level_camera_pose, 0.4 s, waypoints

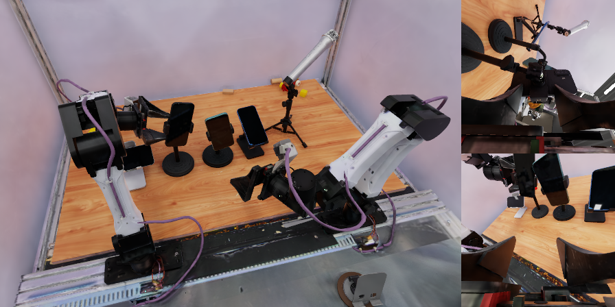R 42 614 531, -68 4 73, 70 32 63, 85. L -193 577 701, 86 31 41, 23 -95 23, 65. Camera 779, 0 70 71, 100 0 0
R510653383432504573570532563085 L452644425586531541523405523065

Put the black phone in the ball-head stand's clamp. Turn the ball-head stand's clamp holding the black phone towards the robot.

R510653383432504573570532563086 L441640421585531542522406524066
